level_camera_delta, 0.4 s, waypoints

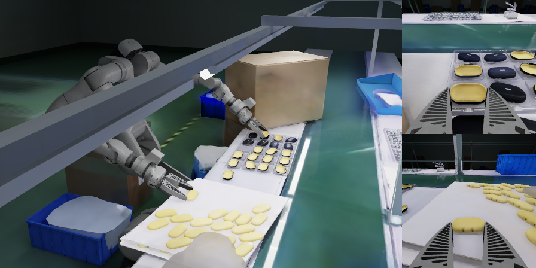R -56 761 1411, 87 42 -25, -28 -1 -96, 68. L 352 770 2122, 71 65 -26, -34 -1 -94, 79. Camera 803, 0 34 94, 100 0 0

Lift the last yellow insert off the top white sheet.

R500494501500501500492 L502499500500500500515
